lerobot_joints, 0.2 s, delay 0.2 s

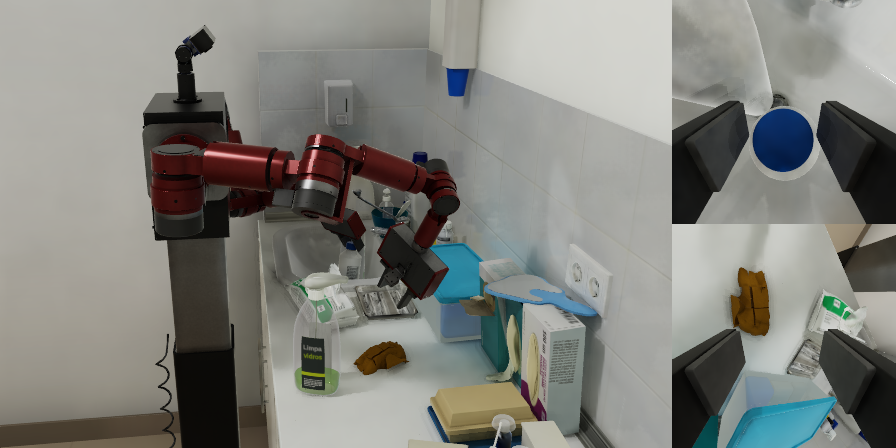R joints -2 66 144 37 144 -82 -34, 455 -394 185, -27 39 -88, -51 72 47, 57. L joints -101 -112 140 -86 36 104 -79, 463 239 53, 43 28 -86, 59 -81 3, 50. Camera 138 -1767 859, 13 93 -34, 99 -13 0
{"right_j1.pos": -2.0, "right_j2.pos": 66.3, "right_j3.pos": 144.3, "right_j4.pos": 37.4, "right_j5.pos": 144.5, "right_j6.pos": -81.6, "right_j7.pos": -33.8, "right_grip.pos": 73, "left_j1.pos": -101.4, "left_j2.pos": -111.6, "left_j3.pos": 140.5, "left_j4.pos": -85.6, "left_j5.pos": 36.4, "left_j6.pos": 104.0, "left_j7.pos": -78.9, "left_grip.pos": 64}

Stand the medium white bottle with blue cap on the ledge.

{"right_j1.pos": -1.8, "right_j2.pos": 66.4, "right_j3.pos": 144.4, "right_j4.pos": 37.1, "right_j5.pos": 144.5, "right_j6.pos": -82.0, "right_j7.pos": -33.7, "right_grip.pos": 73, "left_j1.pos": -101.5, "left_j2.pos": -111.7, "left_j3.pos": 140.1, "left_j4.pos": -85.4, "left_j5.pos": 36.3, "left_j6.pos": 103.8, "left_j7.pos": -79.2, "left_grip.pos": 0}
